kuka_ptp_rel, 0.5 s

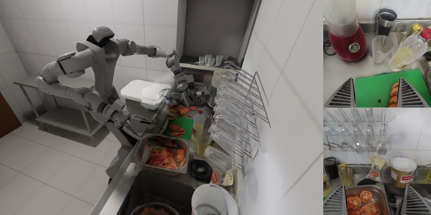R joints -143 3 8 -167 4 -25 7, 358 -249 306, 93 3 -36, 3 -100 1, 119. L joints 50 74 22 -126 -126 49 54, 512 230 228, 51 -17 -85, -15 -98 11, 94. Camera 656 -802 878, -28 77 -56, 94 34 0

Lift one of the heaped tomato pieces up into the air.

R: GRIP(119.1)
L: PTP_REL {A1 0.10, A2 0.36, A3 2.58, A4 6.78, A5 -8.29, A6 -3.55, A7 7.15}
L: GRIP(96.0)
